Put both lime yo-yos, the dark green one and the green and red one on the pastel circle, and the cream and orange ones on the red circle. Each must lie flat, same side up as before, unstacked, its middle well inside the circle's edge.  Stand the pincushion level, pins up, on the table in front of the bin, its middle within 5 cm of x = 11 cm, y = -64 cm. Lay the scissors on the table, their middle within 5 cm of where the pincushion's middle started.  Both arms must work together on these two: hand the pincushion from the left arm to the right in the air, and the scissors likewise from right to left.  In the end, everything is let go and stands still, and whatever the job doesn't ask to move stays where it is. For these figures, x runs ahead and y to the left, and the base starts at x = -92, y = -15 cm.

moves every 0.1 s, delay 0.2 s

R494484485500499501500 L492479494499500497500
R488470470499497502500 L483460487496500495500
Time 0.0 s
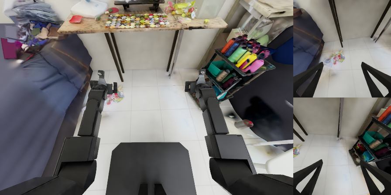C559 R579628350511552585599485497100e583606231 L438627350491550586599515501099e432606231

R485457461501496503500 L472439487500499496500
R487454461501497503500 L468438486501498496500
R487452464502497502500 L470443483499499496500
R486452463502497502500 L470444483499499496500
R486454462502496502500 L463450481501498498500
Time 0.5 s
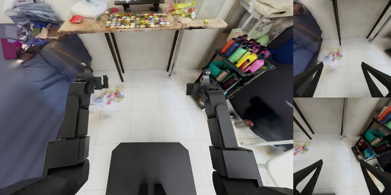C559 R573615335504556583599490501100e583607221 L432608343498557582600503500099e426604230

R486454462502496502500 L461456481502497499500
R488460466501497502500 L463472480501496501500
R490464471502498502500 L468482481501496502500
R491469474502498502500 L473493479498497501500
R491470473501498501500 L471495478498497502500
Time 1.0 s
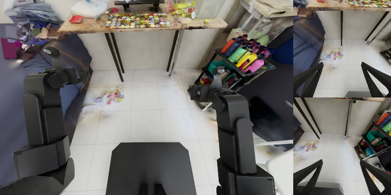C559 R566596318497557582600495507100e583606212 L417589335499557582600498503099e416600227

R491470472500498501500 L469493479499497502500
R490469473501498502500 L470494479499497501500
R489470473501498502500 L470494479499497502500
R488471473501498502500 L470494479499497502500
R487470474502497503500 L470494479499497502500
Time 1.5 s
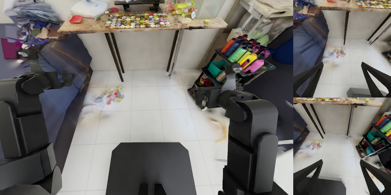C559 R562583306493558581599498510100e583606210 L405586327496558581600497507099e410597219

R491465484502498502500e507501525 L470494479499497501500
R496469494e508497528 L469504478498497501500
R497473504506498498500 L478504485498497502500
R500485500 L489503491497498500500
R500487499 L495492497e495485495
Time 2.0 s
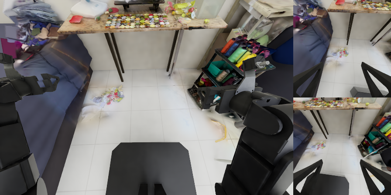C559 R558571298489558581599502511100e583606214 L393584318492557581599499511099e406593211

R500487499 L487502491e496484487
R500488499 L488503491
R500488499 L488503491496497500500
R500487499 L494493497
R500488499 L485503490
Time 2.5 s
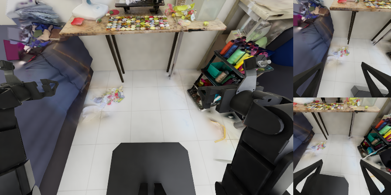C560 R556572299489557581599502512100e581608216 L388589317491558581599499512099e404594207

R500488500 L486503490
R500488500 L486505489496497499500
R500489500 L495495496
R500488500 L496492497
R500489500 L485504490498498500500
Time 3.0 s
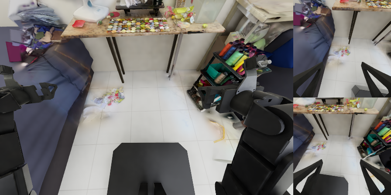C560 R558572301488557581599501513100e584608218 L387592315489558581599499513099e407593205

R500489500 L485504490
R501488500e504489502 L488505490497498499500
R501488501e504488502 L496496496
R500488500 L496493496
R500488500 L488502490498498500500
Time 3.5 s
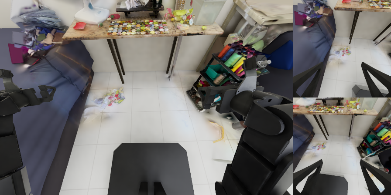C560 R555572299489557581599501513100e580608216 L381594313489558581599499514099e403593202

R499488500 L488503490
R500488500 L489502491497498499500
R499488500 L495496495
R500489500 L485506489498498500500
R499489500 L485506488
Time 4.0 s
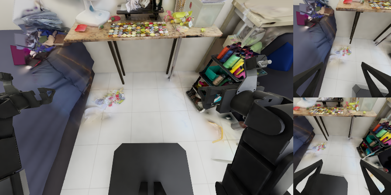C561 R554573301490557581599501512100e579609218 L378598314489558580599499515099e402593203

R500489500 L487506488496498499500
R500488500 L495496495
R500488500 L496493496
R500488500 L485505488499498500500
R500488500 L485505488
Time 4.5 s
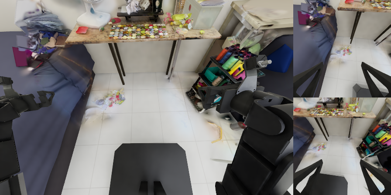C560 R557570299490557581599501512100e581606216 L378598311488559580599499515099e404590199

R500488500 L487506487496497499500
R500488500 L495496495
R500488500 L496493496
R500489500 L488502490498498500500
R499489500 L488503491
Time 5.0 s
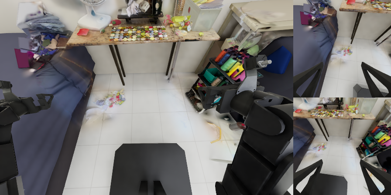C559 R556568300489557581599501513100e581604218 L374599309487558580599499517099e404588198

R500489500 L490502490497498499500
R500489500e505488502 L495497494
R500490500 L484507487498498500500
R500490500 L485507487
R499489500 L487505486496497500500
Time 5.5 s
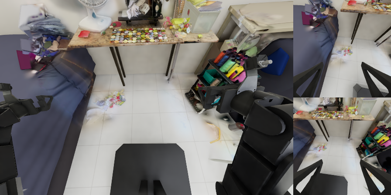C561 R559572299488557581599501513100e585608217 L375605305486557581598499518099e409592195

R499489500 L494495494
R499489500 L495493495
R499489500 L485505487
R499489500 L485506487
R499489500 L486506486495497500500
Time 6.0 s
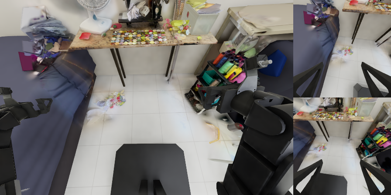C560 R558569301488557581599501514100e584605219 L371605306486557581598498519099e407588195

R499490500 L493495493497498500500
R499490500 L495491496
R499489500 L487499491
R499489500 L487499491
R501489501e503489502 L488499490497497501500
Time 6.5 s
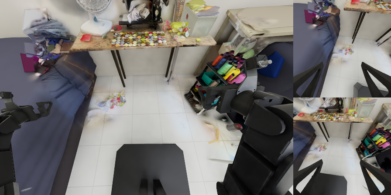C560 R558570299489557581599500514100e584606217 L369610303486558580598498519099e407588193

R501490501e509488502 L493495493
R491500510 L486493488
R483509521 L476493481498498500500
R475519527498500502500 L467494476498496500500
R476522530497500502500 L466495476498496501500
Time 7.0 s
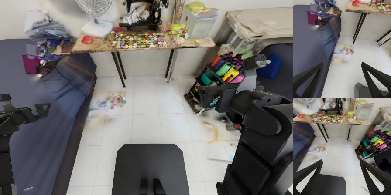C560 R557569302491556583599499511100e583605218 L366610303485559580598498519099e405586195

R476522529497500502500e478504515 L468497477497496500500
R479520528 L470497478497497500500
R483515519 L478497484
R486513516 L481499485498498501500
R488511516 L484499487
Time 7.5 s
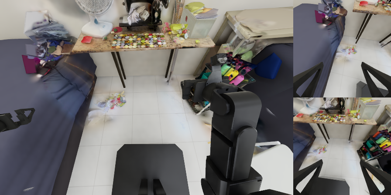C560 R547577313491556582599500511100e572608223 L353608295482560578597499524099e401581191

R486511516 L483498486498497500500
R489509514 L484497488
R491508511 L487498490
R492507510e500499508 L487499490
R492506509e501499509 L489499490
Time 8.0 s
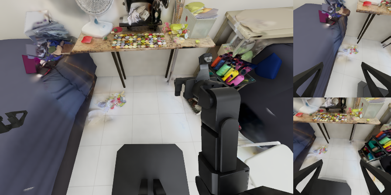C560 R543581319491557582599500511100e568608226 L348607292480560578597499526099e400579189

R493505510 L489499491
R496506509 L489499491
R496506509 L489498491499498500500
R496505507 L492499493
R498503505 L495500494
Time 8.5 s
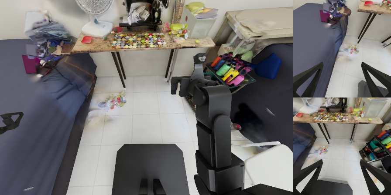C560 R540583321490557582599501511100e568608228 L346606290480560577597499526099e398577189

R498502504 L496501495
R498501504 L496501495
R498501504 L496501495
R498501504 L496501495
R498501503 L496500496
R498501501 L497499498
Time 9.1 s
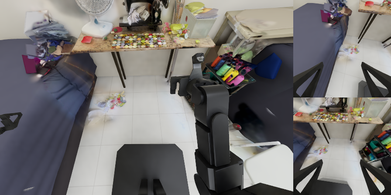C560 R540583322491557582599501511100e568608228 L345606289479560577596499527099e398577188

L498498499
hold
hold
hold
hold
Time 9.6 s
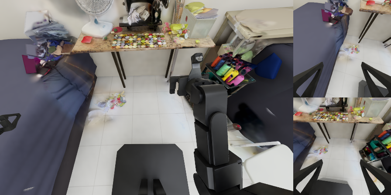C560 R540584323490558581599501511100e567608229 L344606288479561577596499527099e398576188

B505500499
B510501498
B515501497
B519501497
B521502497
B521502496
B521502495
B521502495
B521502495
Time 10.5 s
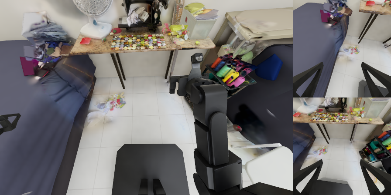C560 R538586324490558581599501512100e567611231 L343608288478561576596499528099e398578188

B521503495
B521503495
B521503496
B520503496
B520502496
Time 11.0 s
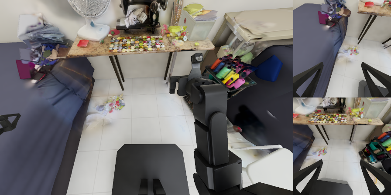C560 R540584323490558581599501512100e569609230 L345607287478561576596499528099e400576187

B520502495
B521502495
B521503495
B521503495
B521503496
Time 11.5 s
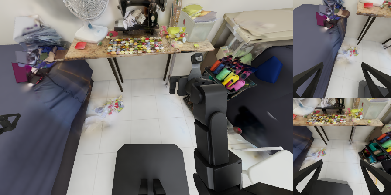C560 R538585322490558581599501512100e567609228 L343607286478561576596499528099e398577186

B521503496
B521502496
B521502495
B521502495
B521502495
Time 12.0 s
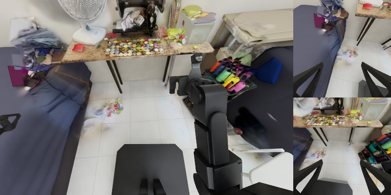C560 R537585322490558581599501512100e566610229 L342607286478561576596499528099e397577187

B520503495
B520503496
B520503496
B521503496
B521502495
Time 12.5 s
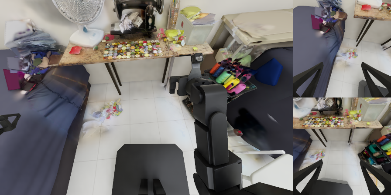C560 R537584322490558581599501512100e565609228 L341607286478561576596499528099e396577186

B521502495
B521502495
B521502495
B521502496
B521502496
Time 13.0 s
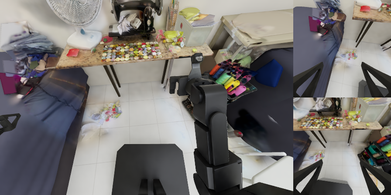C560 R540586324490558581599501511100e568611230 L344608289479561576596499528099e399578189

B521502495
B520502495
B520502495
B520502495
B521502496
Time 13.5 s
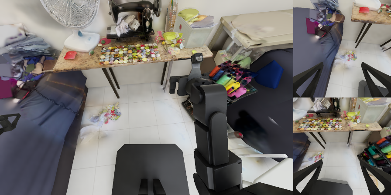C560 R538582323490558581599501512100e566607230 L342605287478561576596499528099e397575187

B521502496
B521502496
B521502495
B521502495
B521502495
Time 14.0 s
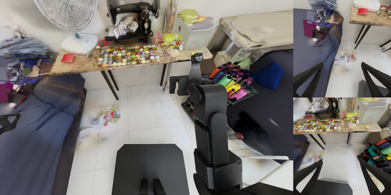C560 R537581327489558581599501512100e566606234 L342604290478561576596499529099e398573191

B521501495
B521501496
B520501496
B520501496
B520501495
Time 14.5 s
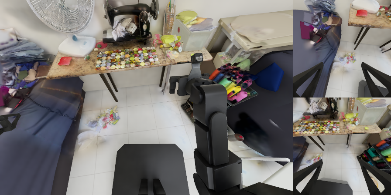C560 R537584324490558581599501511100e565608230 L341606289479561577596499528099e396576189

B521501495
B521500495
B521500495
B521500496
B521500496
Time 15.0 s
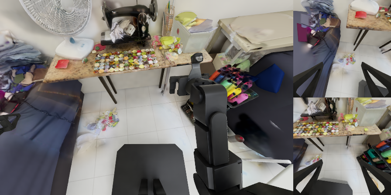C560 R533587323491558581599501511100e561612229 L338610289479561577596499527099e392580189

B521500496
B521500495
B521500495
B521500495
B521500495
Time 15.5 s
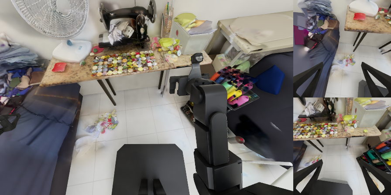C560 R538585322491558581599501511100e565610229 L342608288479561577596499527099e396578187

B521500496
B521500496
B521500496
B521500495
B521500495
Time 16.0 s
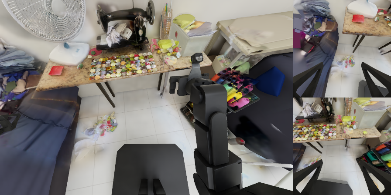C560 R536584322490558581599501512100e565608229 L341606286478561576596499528099e396576186

B521500495
B521500495
B521501496
B521501496
B521501496
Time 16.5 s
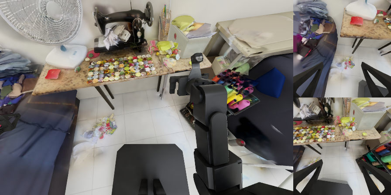C561 R538584322490558581599501511100e566609229 L342607287479561577596499528099e396577187

B521500495
B521500495
B521500495
B521500495
B521500496
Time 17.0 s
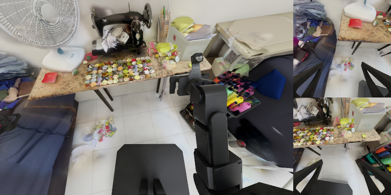C560 R535587317490558581599501512100e564612224 L340610281478561576596499528099e395580181

B521500496
B521500496
B521500495
B521500495
B521500495
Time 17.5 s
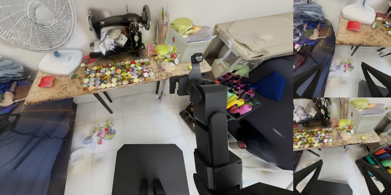C560 R537584322491558581599501511100e564609229 L341607289479561577596499527099e395577188

B521500496
B521500496
B521500496
B521500495
B521500495
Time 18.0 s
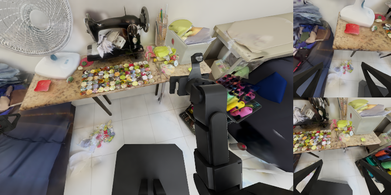C559 R535584318491558581599501511100e563609225 L340607284479561577596499527099e394577184

B521501495
B521501495
B521501496
B521500496
B521500496
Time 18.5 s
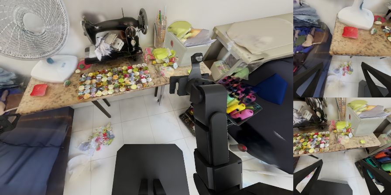C560 R540584319490558581599501511100e568608226 L344606284478561576596499528099e399576184

B521500495
B521500495
B521500495
B521500495
B521500496
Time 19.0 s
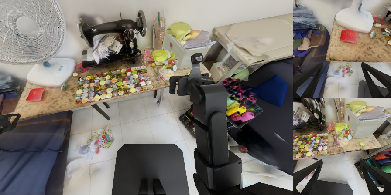C560 R537585322490558581599501512100e566610229 L342607286478561576596499528099e397577186

B521500496
B521500496
B521500495
B521500495
B521501495
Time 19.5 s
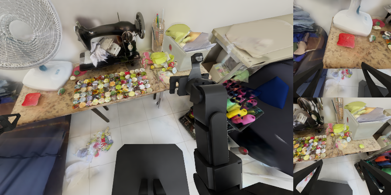C560 R539584323490558581599501511100e566609229 L343607288479561577596499528099e397577188

B521501495
B521501496
B521500496
B516500497
B511499498
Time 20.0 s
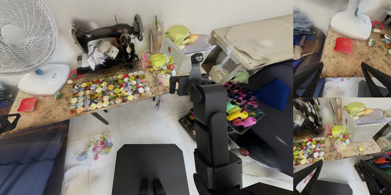C560 R538583320490558581599501512100e566608226 L342606284478561576596499528099e397576184

B506499499
hold
hold
hold
R509507506498494498494
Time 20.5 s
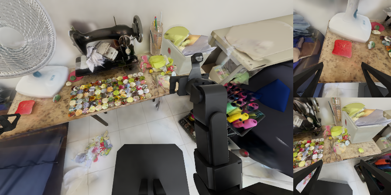C560 R537585322489558581599501512100e568609229 L341607284478561576596499529099e397577185

R519515512495487496494
R537520519494487491489
R541521520494488491493
R534521519493488493490
R535522518493488493494
R536520519494487493490e554470517
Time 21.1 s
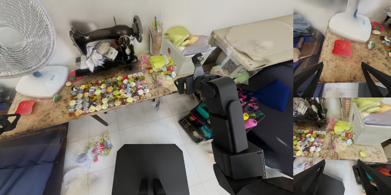C560 R542592327472565571593499538085e586604234 L341607284478561576596499529099e397577185

R538521519493487493493e552467518
R538522519492487492489
R532523518492487493493
R531524517492487493490
R534524517492487493494
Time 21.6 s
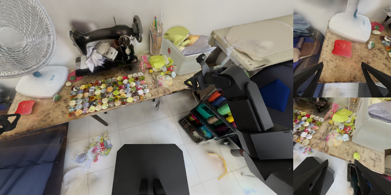C560 R555601335460574555578496562067e608591243 L341607284478561576596499529099e397577185

R533522517492488494490
R530519514493491495493
R525516511494493496500
R517510505496497497500
R516507506497498498494
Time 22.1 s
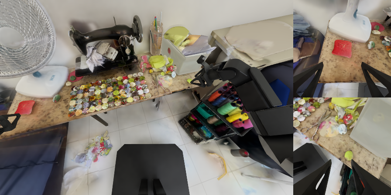C560 R565610342455582536560497580052e616580254 L341607284478561576596499529099e397577185

R514506504497496498494
R516505506497497497500
R515504505498497497500
R514505504498498498500
R514504504498498498500
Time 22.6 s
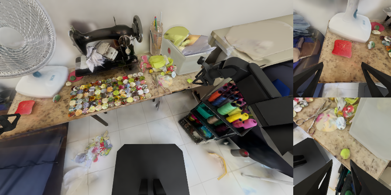C560 R568614344455584529553499585046e617576259 L341607284478561576596499529099e397577185

R514504503498498498500
R514503503498498497500
R512502502
R510500501
R508500500
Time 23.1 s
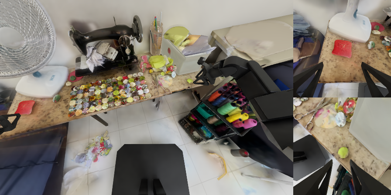C560 R570616346454585524548501588046e617574263 L341607284478561576596499529099e397577185

R508500500
R508500500
R507499500
R506498500
R504498500
hold
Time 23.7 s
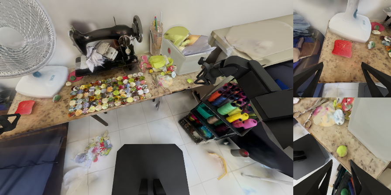C560 R572616346455586524548501587046e617573263 L341607284478561576596499529099e397577185

hold
hold
R490502505
R483504509
R481503508
R478507506500499503500
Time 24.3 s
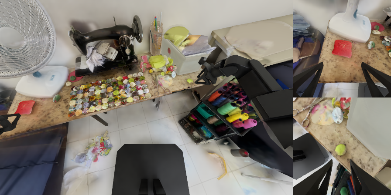C560 R573616347457587525549499587046e617573264 L341607284478561576596499529099e397577185

R483509506
R485509505
R486505504
R490506502
R493507501
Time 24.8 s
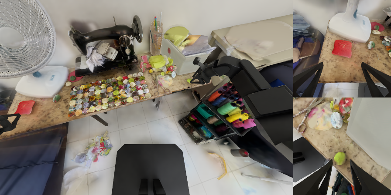C560 R567619350456586525549500587046e614575267 L341607284478561576596499529099e397577185

R493509500
R491508500
R491508499
R491509499
R492507499
